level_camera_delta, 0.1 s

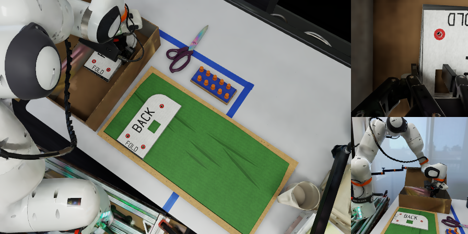R -255 1025 516, -11 98 -17, -85 0 53, 40. Camera 1051, -5 96 28, 100 5 0

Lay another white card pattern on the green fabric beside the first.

R502506501501500499460
